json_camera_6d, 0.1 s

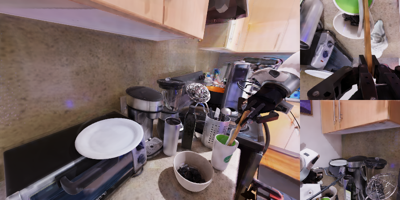R 338 82 448, -71 71 5, 42 48 -77, 10. Camera 486, 2 -94 -34
{"arm": {"position": [0.338, 0.082, 0.448], "rotation": [0.568, 0.524, 0.635, 0.423, 0.476, -0.771], "gripper": 0.010}}

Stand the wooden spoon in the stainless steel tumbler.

{"arm": {"position": [0.334, 0.051, 0.467], "rotation": [0.566, 0.590, 0.576, 0.443, 0.372, -0.816], "gripper": 0.000}}
